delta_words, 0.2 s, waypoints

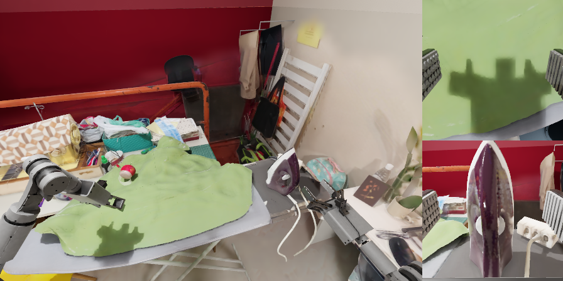R 366 558 506, -38 -17 91, 92 1 39, 79. L -354 590 442, 7 93 37, 98 -1 -19, 79. Base. Camera 724, -1 58 82, 100 1 0

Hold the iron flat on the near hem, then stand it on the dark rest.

done
